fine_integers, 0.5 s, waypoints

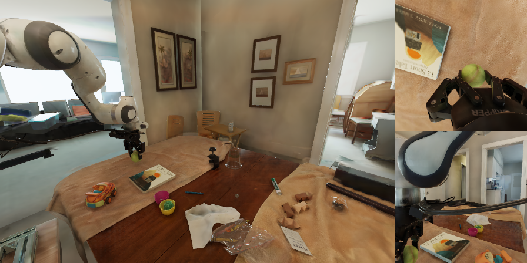R 508 412 71, 0 0 -100, -42 91 0, 63. Camera 232 -455 476, 63 72 -29, 75 -66 -1
50825,41159,7135,6820,-30638,-1,6286

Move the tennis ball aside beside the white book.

63004,36315,6931,6812,-30651,-8,2304
